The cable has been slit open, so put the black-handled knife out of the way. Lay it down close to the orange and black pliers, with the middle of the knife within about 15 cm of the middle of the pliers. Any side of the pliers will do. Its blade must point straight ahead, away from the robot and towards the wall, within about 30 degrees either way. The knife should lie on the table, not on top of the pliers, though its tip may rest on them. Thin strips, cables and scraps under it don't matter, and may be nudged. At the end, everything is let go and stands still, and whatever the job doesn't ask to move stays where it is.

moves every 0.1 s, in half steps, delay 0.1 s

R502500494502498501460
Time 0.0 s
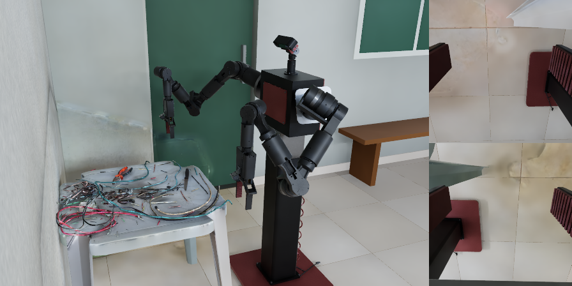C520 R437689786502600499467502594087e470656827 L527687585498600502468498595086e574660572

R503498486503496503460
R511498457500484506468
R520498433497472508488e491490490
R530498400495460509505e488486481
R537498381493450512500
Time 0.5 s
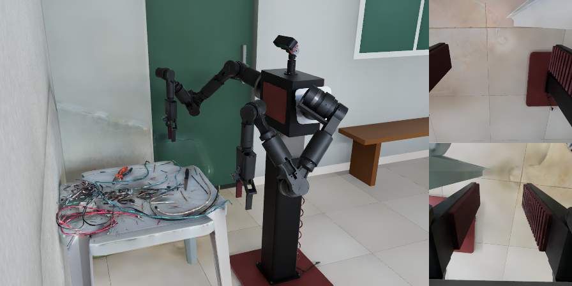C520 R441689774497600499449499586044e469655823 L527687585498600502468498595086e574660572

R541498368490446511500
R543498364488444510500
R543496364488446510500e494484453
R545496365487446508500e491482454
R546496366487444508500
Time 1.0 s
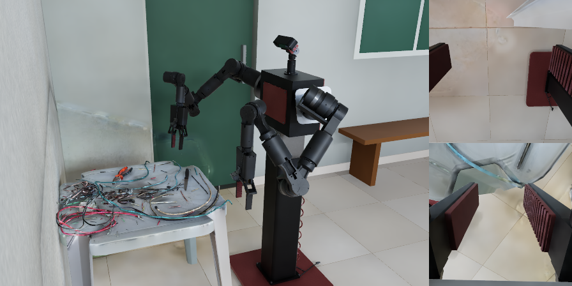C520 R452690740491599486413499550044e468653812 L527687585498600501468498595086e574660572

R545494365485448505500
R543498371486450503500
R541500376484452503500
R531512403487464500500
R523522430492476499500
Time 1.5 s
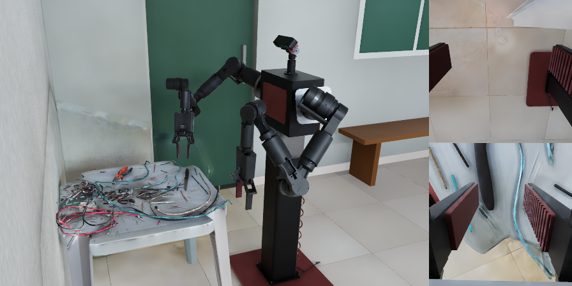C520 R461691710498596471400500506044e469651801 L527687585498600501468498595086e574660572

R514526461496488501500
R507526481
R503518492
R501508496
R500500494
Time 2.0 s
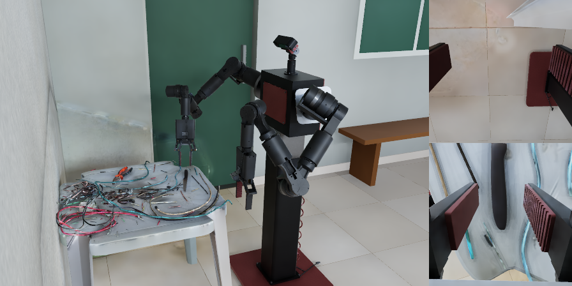C520 R464697705500595470400500501044e471652800 L527687585498600501468498595086e574660572

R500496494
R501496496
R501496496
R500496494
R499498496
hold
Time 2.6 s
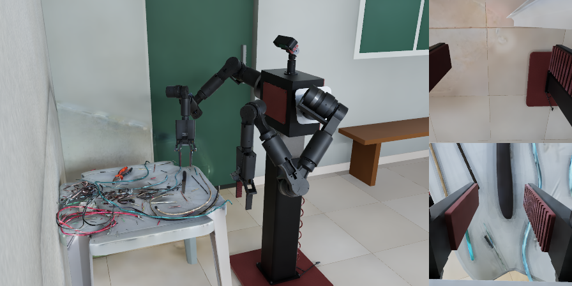C520 R464697705500595470400500501044e472652799 L527687585498600501468498595086e574660572

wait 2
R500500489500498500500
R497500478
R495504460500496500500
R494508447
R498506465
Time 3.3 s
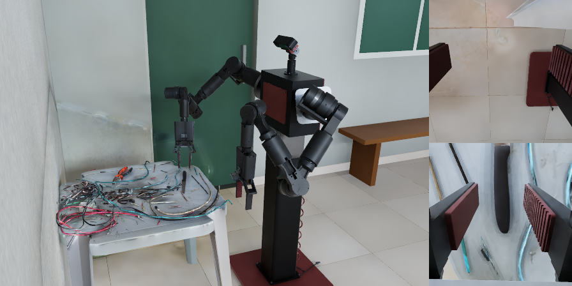C520 R463698697500595470400500499044e472651795 L527687585498600501468498595086e574660572

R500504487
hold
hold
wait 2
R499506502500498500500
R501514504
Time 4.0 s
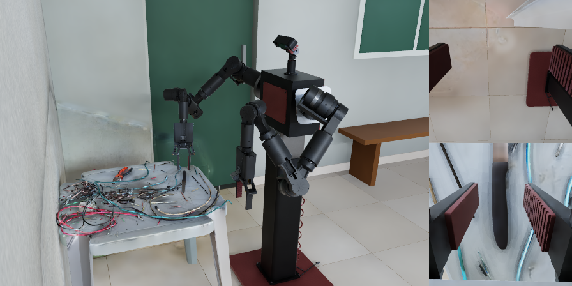C520 R463699695500595469400500498044e473651793 L527687585498600501468498595086e574660572

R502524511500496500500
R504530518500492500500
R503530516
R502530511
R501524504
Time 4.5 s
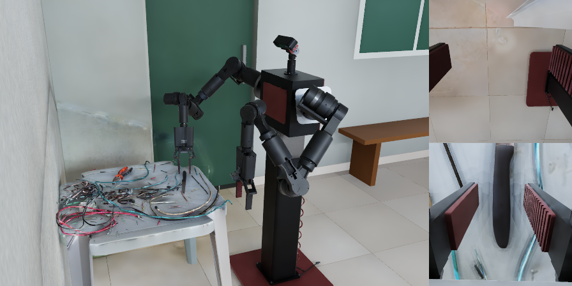C520 R463706698502595469400500494044e473653797 L527687585498600501468498595086e574660572

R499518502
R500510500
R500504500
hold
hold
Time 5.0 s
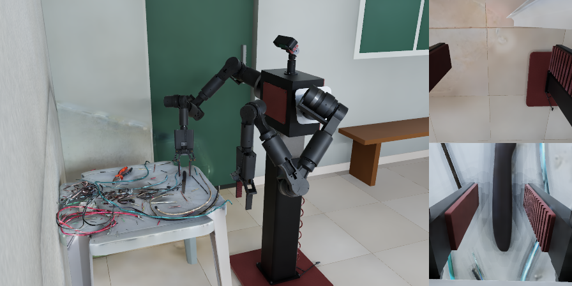C520 R463708698502595469400500494044e474655798 L527687585498600501468498595086e574660572

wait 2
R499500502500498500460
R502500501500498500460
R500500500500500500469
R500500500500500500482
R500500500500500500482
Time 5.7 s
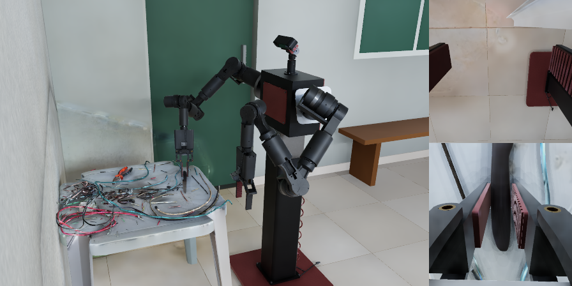C520 R463708698502595469400500493020e474654797 L527687585498600501468498595086e574660572

R500500500500500500482
R500492500
R500486500
R500466500
R498448499
R485448495500512500490
R473458492500522500490
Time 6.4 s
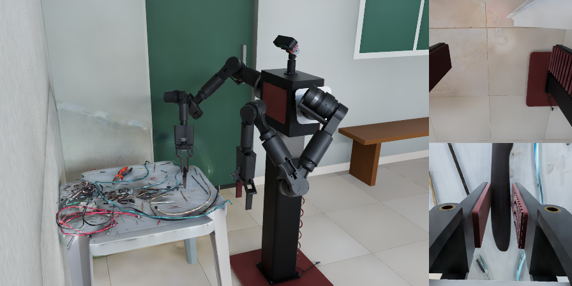C520 R462699698501595470400500497020e473652794 L527687585498600501468498595086e574660572

R450476484500542500490
R431492479500560500490
R415498476499570502490
R407498475499576502490
R407500475500578500490
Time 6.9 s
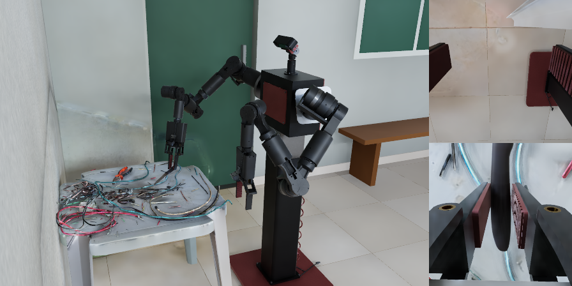C520 R443697694484595474415500552020e474647785 L527687585498600501468498595086e574660572

R410502474500578500490
R422512476501568503490
R434520478502556501490
R456522486500536500490
R479524493500520500490
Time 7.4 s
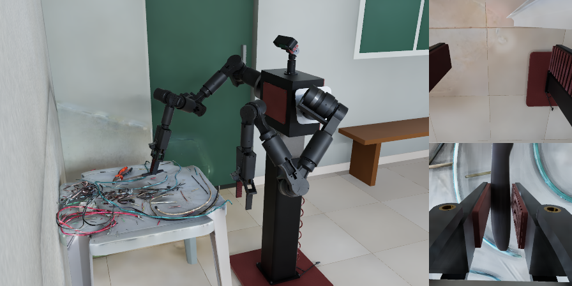C520 R423700688471595487457500590020e478641771 L527687585498600501468498595086e574660572

R491516495500508500490
R500510500
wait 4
R500504500
R500510500
R500514500
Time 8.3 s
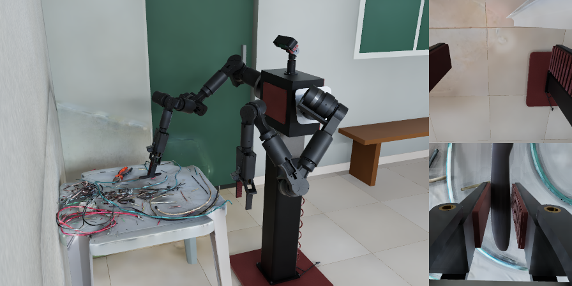C520 R422703688472595488461500592020e479640769 L527687585498600501468498595086e574660572

R500518500
R499516502
R500514500
R500508500
R502504501
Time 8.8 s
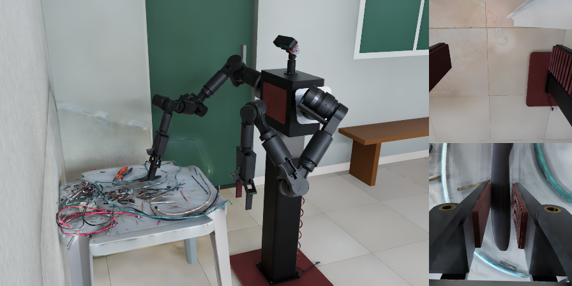C520 R422706688472595488461500592020e479641770 L527687585498600501468498595086e574660572

hold
hold
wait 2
R500500500500500500526
R500498500500500500526
R500494500500500500523
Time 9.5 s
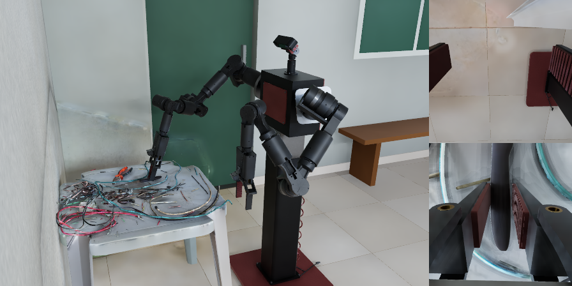C520 R422707688472595488461500592039e479641769 L527687585498600501468498595086e574660572

R500492500500500500506
R501464503
R504438501
R504410499
R506396502
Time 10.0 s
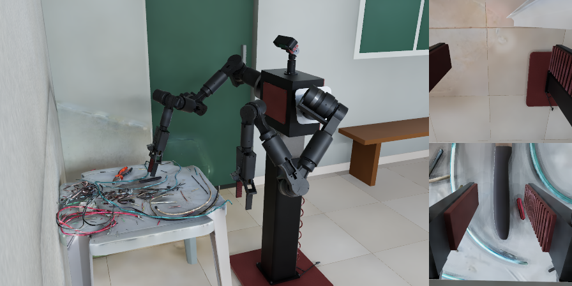C520 R424696688472595488461499592044e478638768 L527687585498600501468498595086e574660572

R502414501
R502440501
R500470500
R500492500
hold
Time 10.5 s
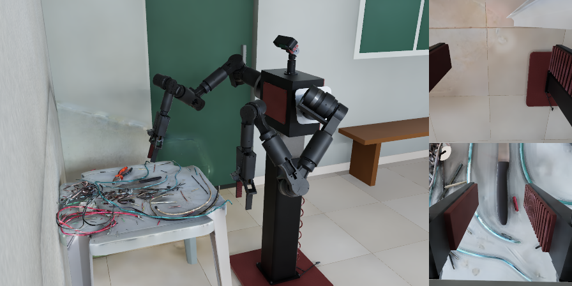C520 R424682688471595488461500592044e476631766 L527687585498600501468498595086e574660572

hold
hold
hold
hold
hold
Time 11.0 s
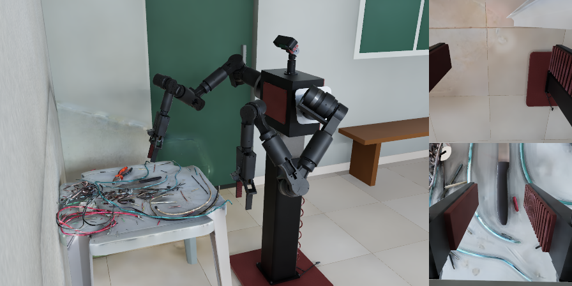C520 R424682688471595488461500592044e476631766 L527687585498600501468498595086e574660572

hold
hold
hold
hold
hold
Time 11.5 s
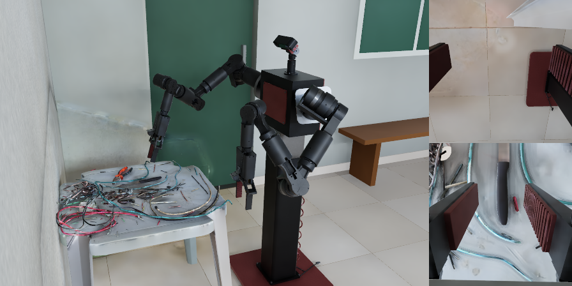C520 R424682688471595488461500592044e476631766 L527687585498600501468498595086e574660572

hold
hold
hold
hold
hold
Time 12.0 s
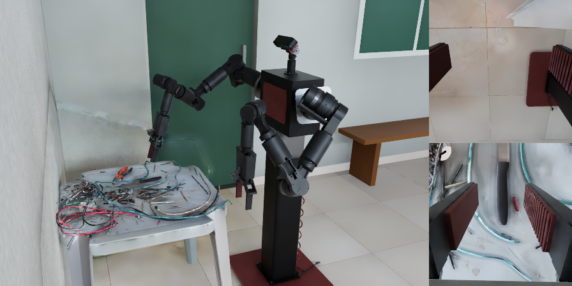C520 R424682688471595488461500592044e476631766 L527687585498600501468498595086e574660572

done
